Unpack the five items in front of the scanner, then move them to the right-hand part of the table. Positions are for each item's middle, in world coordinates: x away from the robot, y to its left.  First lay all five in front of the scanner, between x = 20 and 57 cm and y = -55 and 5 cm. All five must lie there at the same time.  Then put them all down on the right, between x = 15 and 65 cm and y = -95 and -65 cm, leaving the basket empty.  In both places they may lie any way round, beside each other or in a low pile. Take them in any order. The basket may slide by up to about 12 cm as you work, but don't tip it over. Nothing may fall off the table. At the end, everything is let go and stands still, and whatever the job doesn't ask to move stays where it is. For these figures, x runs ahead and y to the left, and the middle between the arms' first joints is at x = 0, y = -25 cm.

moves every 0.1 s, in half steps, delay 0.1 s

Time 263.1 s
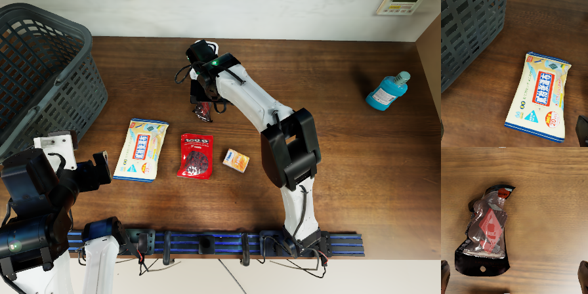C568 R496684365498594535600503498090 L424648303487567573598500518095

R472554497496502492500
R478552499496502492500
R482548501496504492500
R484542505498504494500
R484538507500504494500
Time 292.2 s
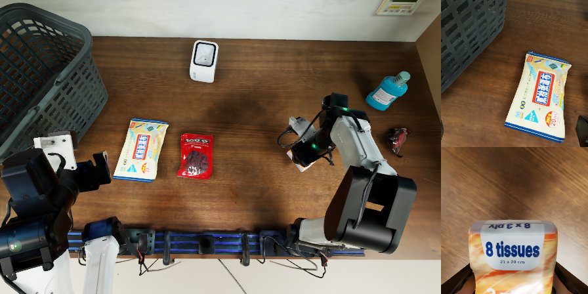C568 R565694319488599503586509551048 L424648303486567573598500518095

R569472508508510494490
R574474504506512494490
R590472501506516492490
R570476502506510494490
R572478498504510494490
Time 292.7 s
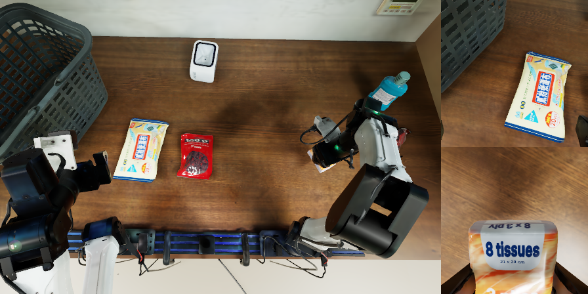C568 R581692317490599507592507538048 L424648303486567573598500518095

R578480494504512494490
R592478493504516492490
R570480496504510492490
R572480494504508492490
R580480490504512494490
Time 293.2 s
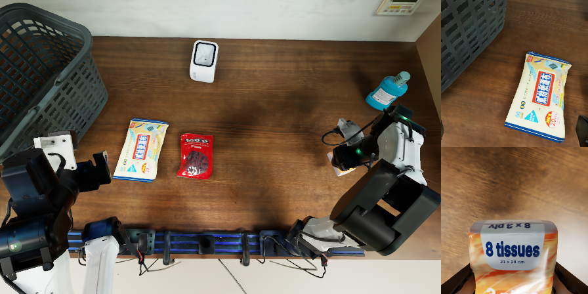C568 R593691314492599508596505528048 L424648303486567573598500518095

R595480485504516494490
R572480490504510494490
R569482488504508494490
R577484486504510494490
R593484481504516492490
